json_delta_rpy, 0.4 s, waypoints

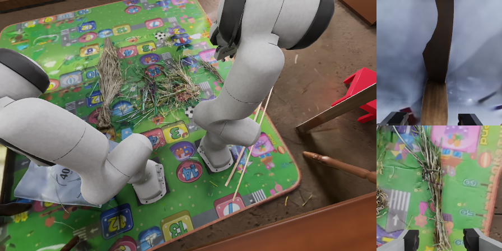R 418 -486 190, 0 1 -100, 13 -99 -1, 46. L 249 457 37, -25 -26 -93, 71 -70 0, 46. Camera -139 6 860, 34 -14 -93, -39 -92 0

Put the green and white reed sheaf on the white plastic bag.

{"right": {"grip": 0.59}, "left": {"position": {"x": 15.0, "y": -16.4, "z": 66.4}, "rotation": {"roll": 0.6, "pitch": -1.5, "yaw": -5.2}, "grip": 0.60}}
